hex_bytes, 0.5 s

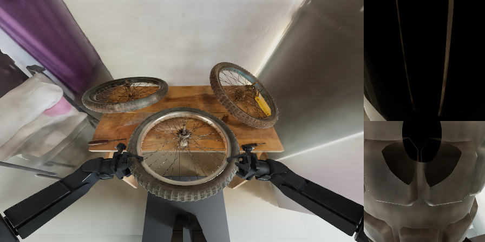R 186 485 87, -98 7 20, 0 95 -32, 36. L -164 478 89, 98 11 19, 4 -95 32, 36. Base. Camera 619, 0 87 50, 100 0 0

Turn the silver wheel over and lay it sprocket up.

A9477C89483D7F381AFFFABB8A589080D7D17F0FFF800800800
